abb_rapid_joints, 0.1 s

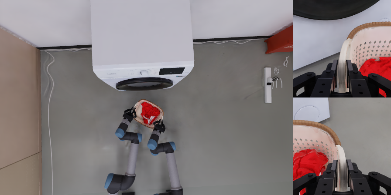R joints -175 -45 62 -145 -115 28, 887 -139 295, 60 -38 -71, -53 -85 1, 12. L joints -191 -25 32 -151 -104 10, 1019 122 293, 71 -40 -58, -48 -88 0, 11. Camera 1030 -2 1649, 7 -1 -100, -5 -100 0
T_ROB_R: MoveAbsJ [-174.7,-44.5,61.6,-145.4,-115.4,28.2], vmax, fine, tool0;
T_ROB_R: g_MoveTo 11.7;
T_ROB_L: MoveAbsJ [-191.0,-25.1,32.4,-150.8,-104.5,10.3], vmax, fine, tool0;
T_ROB_L: g_MoveTo 10.7;

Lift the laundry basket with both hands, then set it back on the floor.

T_ROB_R: MoveAbsJ [-174.4,-40.5,60.9,-148.5,-115.4,28.3], vmax, fine, tool0;
T_ROB_R: g_MoveTo 0.2;
T_ROB_L: MoveAbsJ [-190.6,-20.6,29.5,-152.4,-104.9,10.6], vmax, fine, tool0;
T_ROB_L: g_MoveTo 0.3;
